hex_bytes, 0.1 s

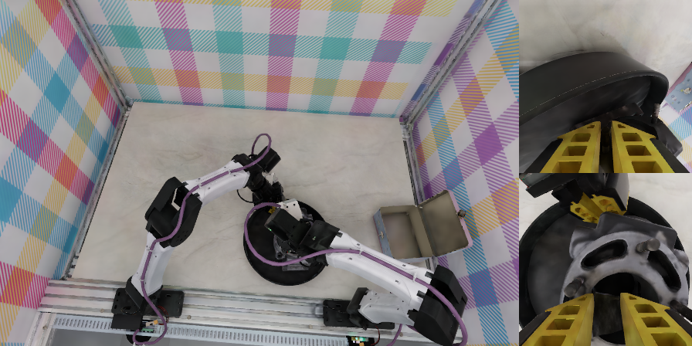R 101 868 281, -8 89 44, 95 -6 29, 21. L 81 932 378, 55 79 -27, 83 -50 23, 7. Camera 1000, 1 88 48, 100 -1 0

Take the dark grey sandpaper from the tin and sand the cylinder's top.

800800800800800800D3E800800800800800800F9A
